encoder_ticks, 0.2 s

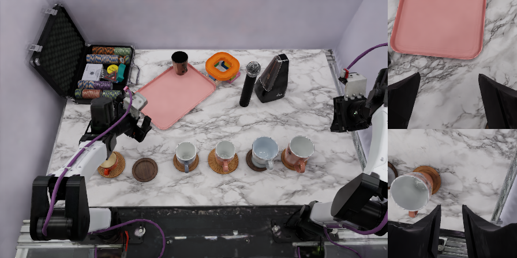R joints -27 78 78 -67 -18 -33, 267 -395 199, 48 10 -87, 18 -98 -1, 30. L joints -2 75 36 6 29 26, 354 228 105, 72 -50 -48, -62 -77 -12, 83. Camera -165 47 947, 49 -1 -87, -1 -100 0
1745,2933,2939,1291,1845,1677,30,2030,2899,2459,2113,2376,2338,83

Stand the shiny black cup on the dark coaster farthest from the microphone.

1745,2933,2939,1291,1845,1677,30,1986,3006,2537,2223,2315,2273,84
